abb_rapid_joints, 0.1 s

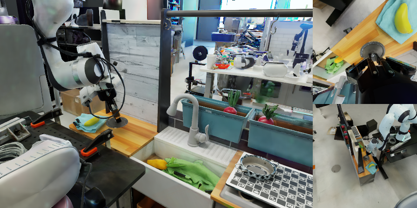R joints 25 50 -15 -121 -11 183 59, 576 89 62, 25 -12 -96, 52 86 3, 18. Camera 18 -554 497, 73 56 -40, 61 -80 0
MoveAbsJ [25.2,50.3,-15.0,-120.7,-10.8,183.1,59.2], vmax, fine, tool0;
g_MoveTo 17.6;

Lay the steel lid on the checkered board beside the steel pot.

MoveAbsJ [26.4,45.1,-16.2,-125.0,-12.0,180.6,58.4], vmax, fine, tool0;
g_MoveTo 0.0;
